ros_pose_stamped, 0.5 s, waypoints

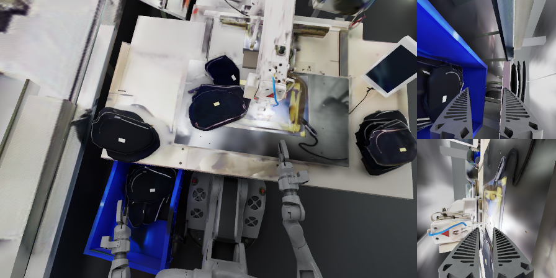R 608 -201 549, 96 15 -25, -25 -4 -97, 33. L 190 572 393, 88 29 -38, 36 12 93, 83. Camera 289 110 1719, 24 5 -97, 15 -99 -1
right_pose: {position: {x: 0.6083, y: -0.2010, z: 0.5487}, orientation: {x: -0.602, y: 0.514, z: -0.396, w: 0.465}}
right_gripper: {position: 0.0326}
left_pose: {position: {x: 0.1896, y: 0.5720, z: 0.3932}, orientation: {x: 0.487, y: 0.671, z: 0.453, w: 0.327}}
left_gripper: {position: 0.0833}

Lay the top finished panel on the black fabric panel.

right_pose: {position: {x: 0.6410, y: -0.0056, z: 0.5327}, orientation: {x: -0.650, y: 0.448, z: -0.349, w: 0.505}}
right_gripper: {position: 0.0333}
left_pose: {position: {x: 0.1897, y: 0.5720, z: 0.3929}, orientation: {x: 0.488, y: 0.671, z: 0.452, w: 0.326}}
left_gripper: {position: 0.0852}
